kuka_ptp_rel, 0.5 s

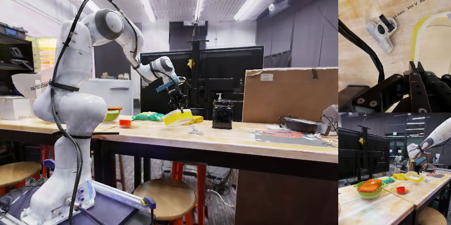R joints 14 8 -24 -109 -24 115 4, 563 -185 106, -10 -41 -91, 5 91 -41, 3. Camera -391 -571 232, 89 44 -13, 44 -90 1

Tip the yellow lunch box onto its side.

PTP_REL {A1 5.41, A2 2.79, A3 1.96, A4 0.28, A5 -14.44, A6 -12.36, A7 15.19}
GRIP(0.0)
